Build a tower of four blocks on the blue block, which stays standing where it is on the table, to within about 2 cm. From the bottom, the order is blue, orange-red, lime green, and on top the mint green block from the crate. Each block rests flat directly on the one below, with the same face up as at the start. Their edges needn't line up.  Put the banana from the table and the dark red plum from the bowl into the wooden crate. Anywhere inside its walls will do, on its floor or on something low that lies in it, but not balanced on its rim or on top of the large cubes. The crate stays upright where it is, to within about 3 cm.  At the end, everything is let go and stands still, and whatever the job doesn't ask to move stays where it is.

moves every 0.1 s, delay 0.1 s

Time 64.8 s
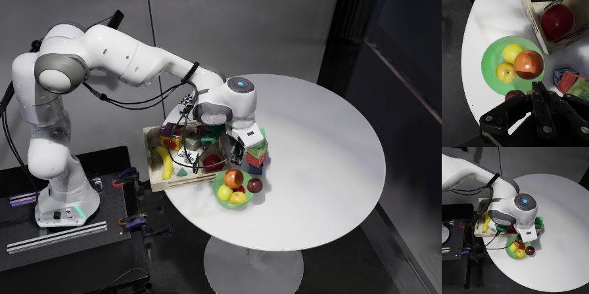C549 R514760459501600503528497596001e404647455

R512505497500500500517
R517505493500500500517
R526506485499500501535
R535507478499500501524
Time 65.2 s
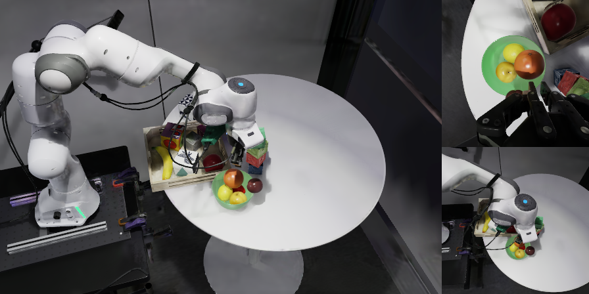C549 R515760458501600503528497596015e405648455

R540510473498500501536
R542514471498499502526
R536518475498499503537
R531520479499500503529
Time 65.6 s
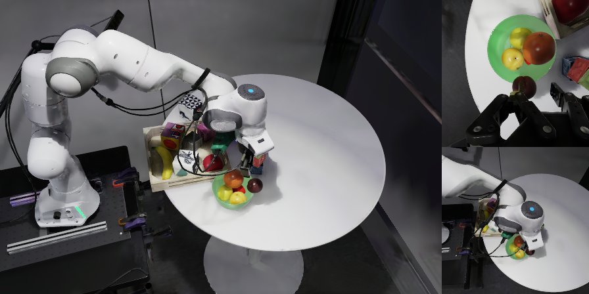C549 R523762451502600501528498596049e411651454

R523519487499500503518
R516516492500500503508
R512510496
R509505498
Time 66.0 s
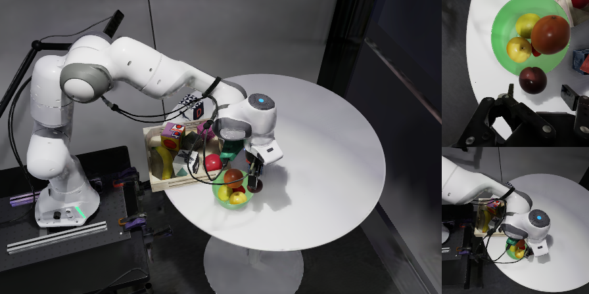C549 R528768447501600499527500596072e418654454

R508502498
R507501498
R506501498
R506501498
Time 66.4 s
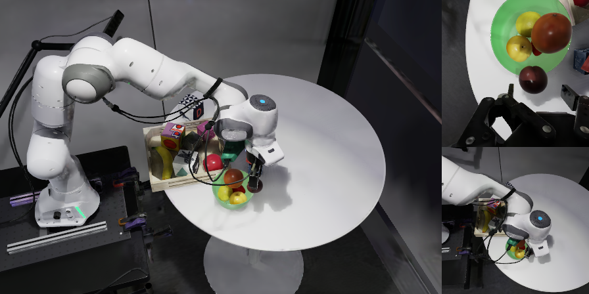C549 R529768447501600499527501596073e419655454

R505501499
R504502499
R503502500
hold
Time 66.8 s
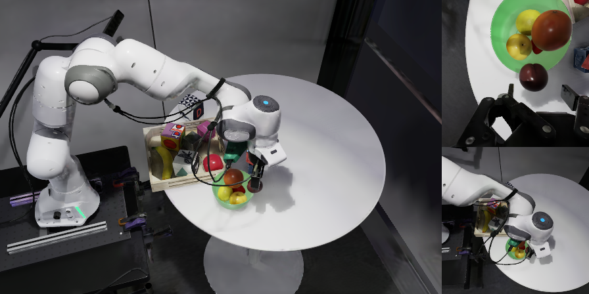C549 R530768447499600500527500596073e420656454

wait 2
R498498500
R498498500
R498498500
R498498500
R498498500
R498498500
R494499501
R489500501500500499500
R489503501
R489507502
